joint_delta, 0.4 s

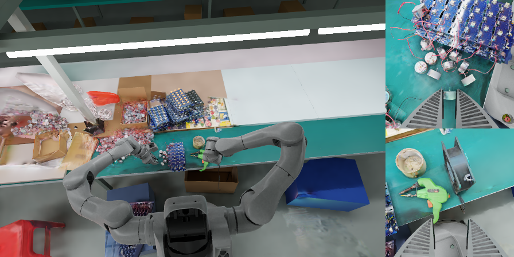R joints 69 -48 -138 -140 169 19 -62, 401 -159 145, 22 -8 -97, -33 -94 0, 61. L joints -19 63 91 -104 -37 47 -39, 497 205 18, 10 -29 -95, -94 -35 1, 23. Camera -114 -24 1307, 55 -3 -83, -9 -100 -3

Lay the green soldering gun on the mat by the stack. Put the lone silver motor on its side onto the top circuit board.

R500500500500500500500501 L450559491432501536451477
